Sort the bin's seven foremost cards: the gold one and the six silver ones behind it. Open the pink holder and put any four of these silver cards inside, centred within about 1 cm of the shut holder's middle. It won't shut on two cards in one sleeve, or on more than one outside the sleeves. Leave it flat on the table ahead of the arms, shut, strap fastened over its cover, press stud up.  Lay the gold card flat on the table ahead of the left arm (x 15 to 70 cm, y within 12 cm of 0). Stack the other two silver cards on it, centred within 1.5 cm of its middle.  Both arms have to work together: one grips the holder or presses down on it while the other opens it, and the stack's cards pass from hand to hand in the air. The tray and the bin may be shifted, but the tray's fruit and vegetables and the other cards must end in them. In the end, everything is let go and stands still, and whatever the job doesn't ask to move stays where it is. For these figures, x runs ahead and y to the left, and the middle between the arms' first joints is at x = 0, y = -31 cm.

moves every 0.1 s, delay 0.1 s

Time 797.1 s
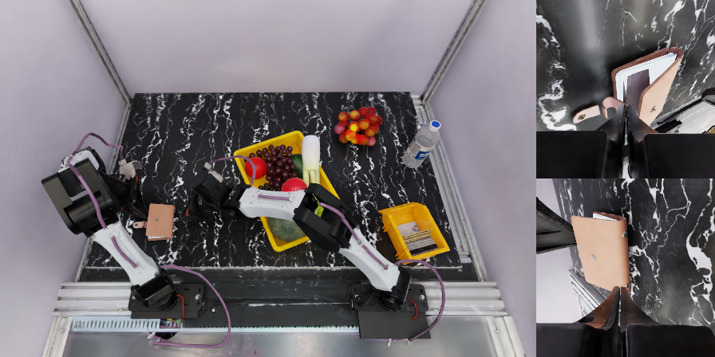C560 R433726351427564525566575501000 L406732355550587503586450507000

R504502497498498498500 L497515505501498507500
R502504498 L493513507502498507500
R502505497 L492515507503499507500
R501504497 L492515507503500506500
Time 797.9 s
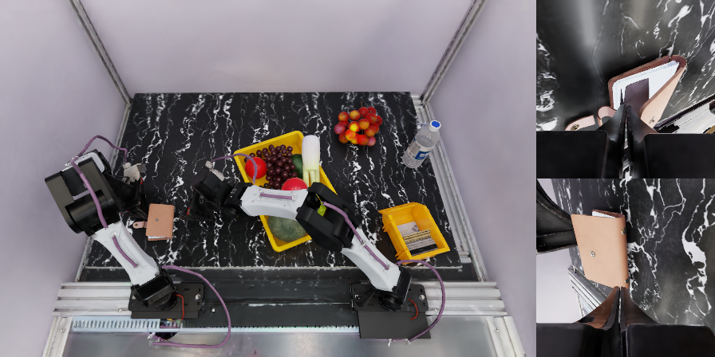C560 R434725351428565524567574501000 L408735354549587502586451510000

R499502499 L505514508503501506500
R499502500 L506514508503502506500
L506514509504501506500
L506514510504501506500
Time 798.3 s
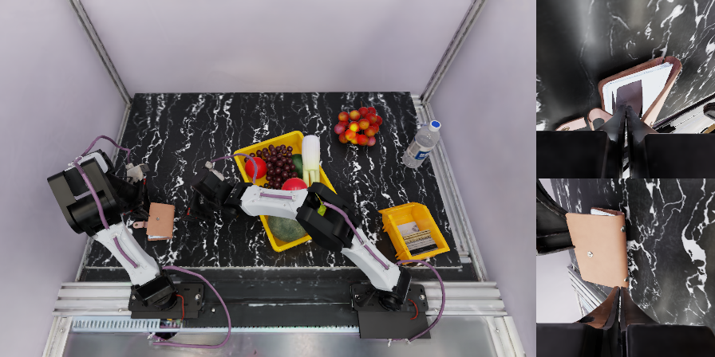C560 R434725351428565523567574501000 L410735354549587501586451511000

L506514510505501506500
L506514511505501506500
L506514511505501506500
L506514512505501506500
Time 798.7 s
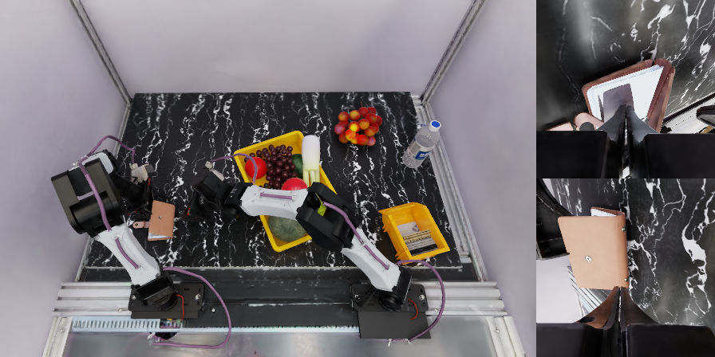C560 R434725351428565523567574501000 L414735354549587500586451511000

L506514513506501506500
L502514513506501506500
L499514513507501506500
L496513513507501506500
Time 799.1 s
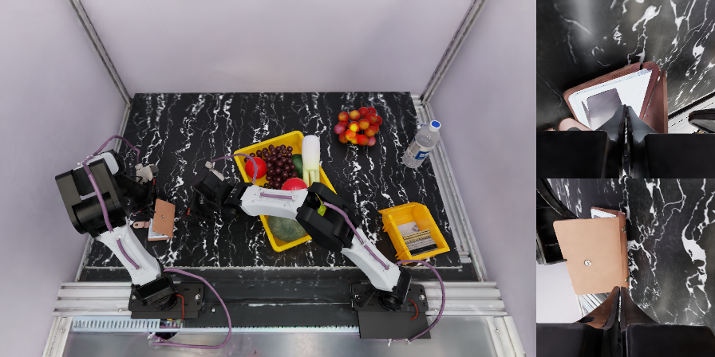C560 R434725351428565523567574501000 L417735354549587499586451512000

L495513513507501506500
L494513513507501506500
R500502500 L494513513507501506500
R500503500 L494513513507501506500
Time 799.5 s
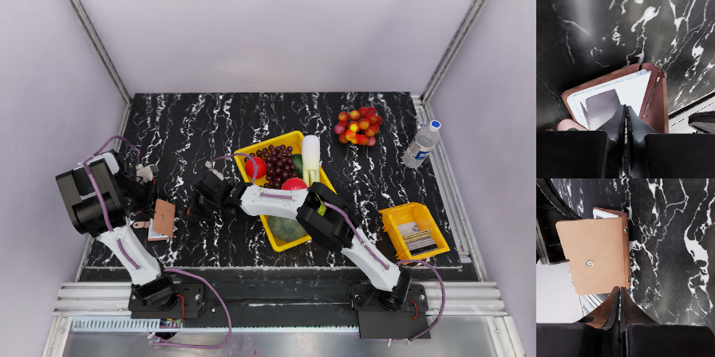C560 R434725351427565523567574501000 L417735354549587499586451512000

R500503500 L494513513507501506500
R500503500 L494513513507501506500
R500502500 L494513513507501506500
L494513513507501506500
L494513513507501506500
L494513513507501506500
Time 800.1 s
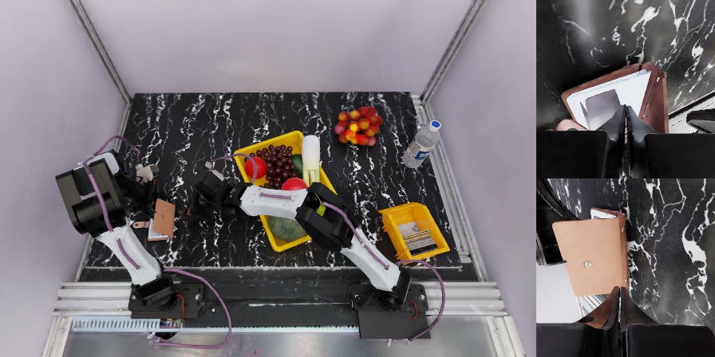C560 R434725351428565523567574501000 L417735354549587499586451512000

L494513513507501506500
L495509511507501506500
L496505509507502506500
L497501508507502506500
L497497506507502506500
L496493506506501506500
L493489507506501506500
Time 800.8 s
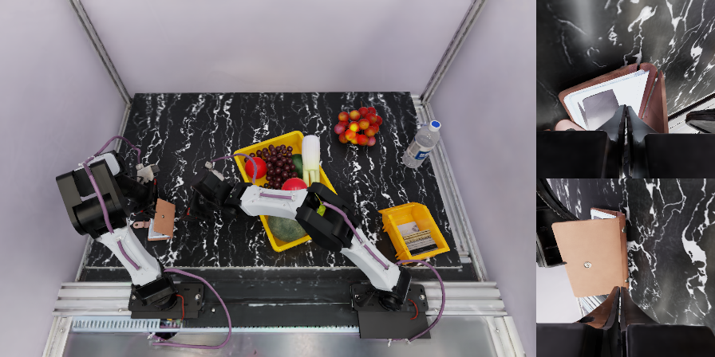C560 R434725351428565523567574501000 L418735354549587500587451511000

L487486508506501506514
L482482509506501506506
L471481508506501506508
L462481508506501506500
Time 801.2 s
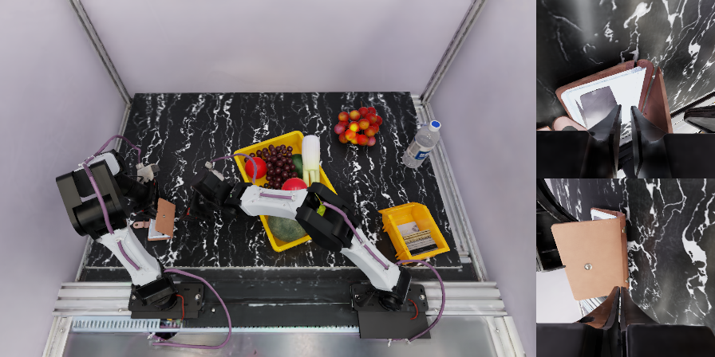C560 R434725351428565523567574501000 L417733354549587500587451510007

L459484502505500505515
L462488496503501503513
L471493491501502501520
L477496490500503500511
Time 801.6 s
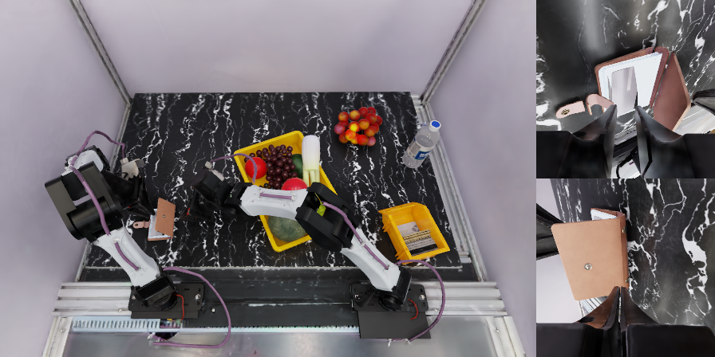C560 R434725351428565523567574501000 L408729355548588505587452510020

L483497493500503501508
L487497497501502503500
L489497501502502504500
L490497502502501504500
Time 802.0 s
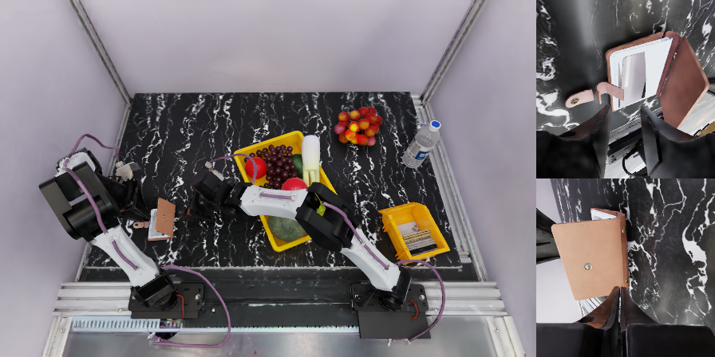C560 R434725351428565523567574501000 L405729352551586503586449509029

L490497502502501504500
L490497503502501504500
L491497503501500504500
L493498502501500503500
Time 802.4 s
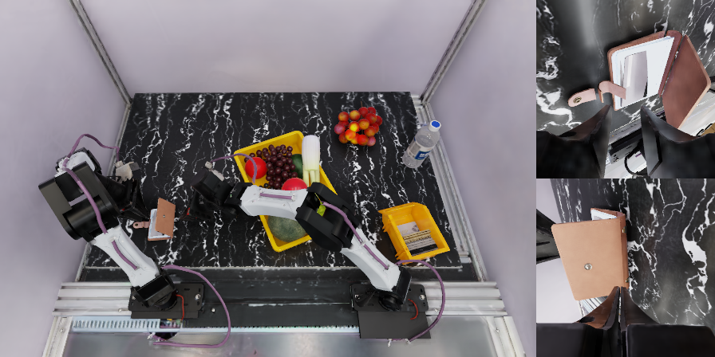C560 R434725351428565523567574501000 L404728352550587503586450508029

L496499501
hold
hold
hold
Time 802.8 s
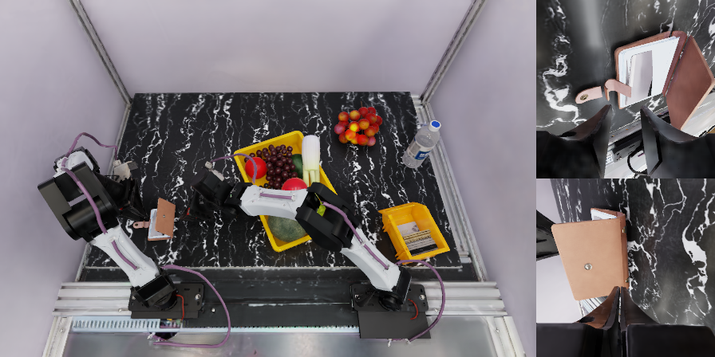C560 R434725351428565523567574501000 L403728352548588503587452508029

hold
L499504506501500502480
L498509512501499504480
L500514514501499504476
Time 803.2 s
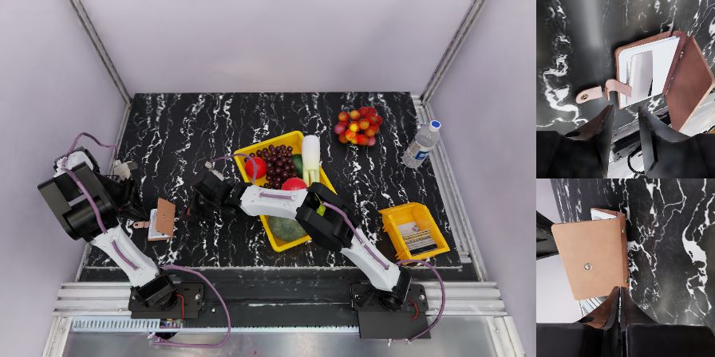C560 R434725351428565523567574501000 L403728352547588504588453507010

L502518516501499504490
L507520513
L511522509
R493499500 L511522505
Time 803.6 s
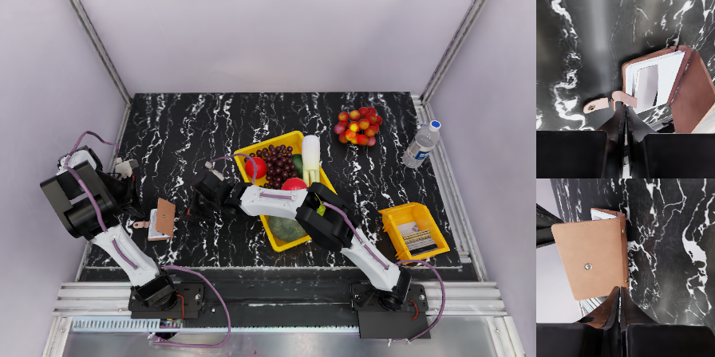C560 R434725351428565523567574501000 L402731356544590506589456506000

R487498501 L510522501
R481498500 L509522500497498499500
R481504497 L507522499497499499500
R483510494498501498500 L508519499
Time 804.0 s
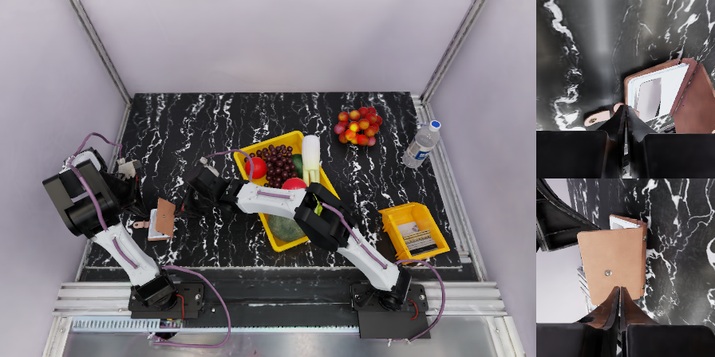C560 R429721353425562524564577502000 L403734357543590506590456507000

R483513491498501498500 L508515498
R483514489497501500500 L508512498
R481512490498501502500 L508511497
R481512492498501504500 L508511497
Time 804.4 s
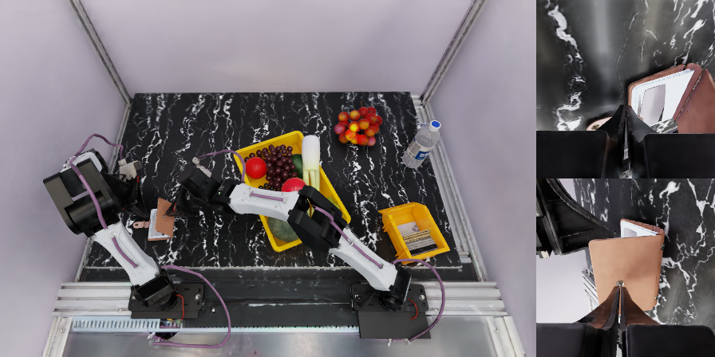C560 R423722353424561523563578502000 L403736357543590506590457507000

R480511494499501505500 L508510497
R479511495499501506500 L507509497
R480510495500501506500 L504506498
R485507494500501505500 L499495499
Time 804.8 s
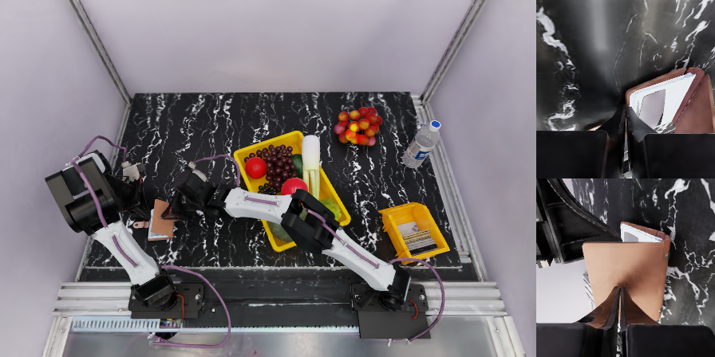C560 R419726352422559523561580501000 L405738356544590504589456508000

R490503494500501503500 L495487499
R493499495 L491480498501499500514
R494497496 L486473497501499500507
R497502497500501499500 L479470496501500501517
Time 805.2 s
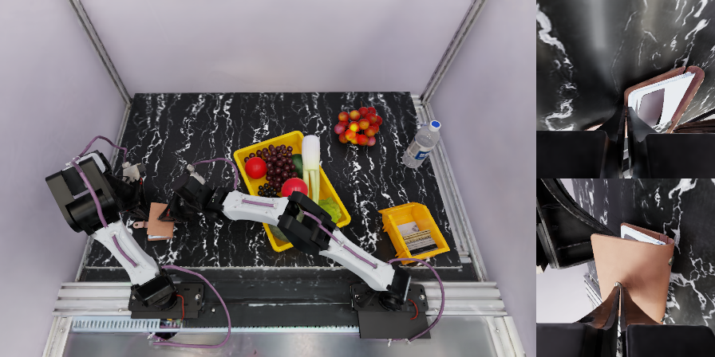C560 R417727351421557523559581501000 L405737356545589503589455509005

R501506497500501495500 L472470494502500501509
R503510497500501493500 L474476488502501501517
R507516497500501490500 L479482483502502499509
R509522497500500490500 L485488480501503499510
